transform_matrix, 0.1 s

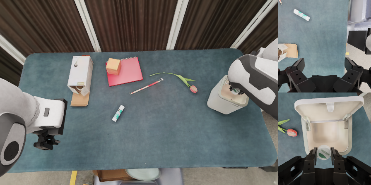R 507 -450 220, 2 -5 -100, -52 -85 3, 28. L 333 248 318, 1 0 -100, -100 -1 -1, 85. Camera 223 -26 866, 40 0 -92, -2 -100 -1
right matrix: 0.851 -0.524 0.022 0.507 -0.523 -0.851 -0.048 -0.450 0.044 0.030 -0.999 0.220; gripper: 0.028
left matrix: 0.012 -1.000 0.006 0.333 -1.000 -0.012 -0.002 0.248 0.002 -0.006 -1.000 0.318; gripper: 0.085

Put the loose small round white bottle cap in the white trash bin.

right matrix: 0.879 -0.477 -0.003 0.514 -0.477 -0.879 -0.003 -0.471 -0.001 0.004 -1.000 0.185; gripper: 0.000
